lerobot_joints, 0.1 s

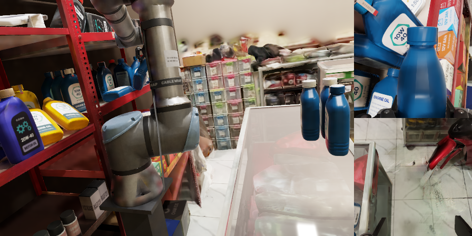R joints -73 -54 -112 -77 81 15, 376 -456 408, 46 -2 -89, -1 -100 2, 87. L joints -68 -103 -96 -36 112 24, 657 614 310, 36 55 -75, 18 -83 -52, 55. Camera -551 8 391, 89 36 -28, 32 -93 -16
{"right_j1.pos": -72.8, "right_j2.pos": -53.9, "right_j3.pos": -112.4, "right_j4.pos": -77.5, "right_j5.pos": 81.0, "right_j6.pos": 15.1, "right_grip.pos": 100, "left_j1.pos": -68.3, "left_j2.pos": -103.0, "left_j3.pos": -95.6, "left_j4.pos": -36.0, "left_j5.pos": 112.2, "left_j6.pos": 24.0, "left_grip.pos": 63}

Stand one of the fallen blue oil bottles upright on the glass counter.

{"right_j1.pos": -72.8, "right_j2.pos": -53.9, "right_j3.pos": -112.4, "right_j4.pos": -77.5, "right_j5.pos": 81.0, "right_j6.pos": 15.1, "right_grip.pos": 100, "left_j1.pos": -66.7, "left_j2.pos": -98.5, "left_j3.pos": -103.6, "left_j4.pos": -23.2, "left_j5.pos": 105.1, "left_j6.pos": 23.0, "left_grip.pos": 17}
